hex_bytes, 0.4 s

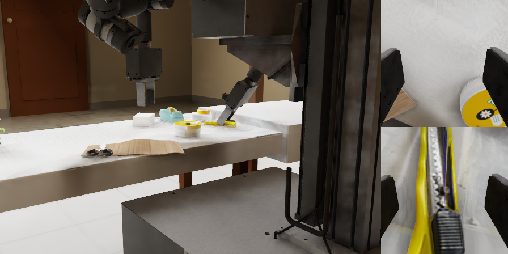R 120 241 1388, -51 83 22, 38 -1 92, 59. L -138 150 1209, 0 100 0, 35 0 93, 52. Camera 265, 0 19 98, 100 0 0

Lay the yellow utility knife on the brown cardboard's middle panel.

8037F681F7FB7FC80D54A8008008008008008006A8
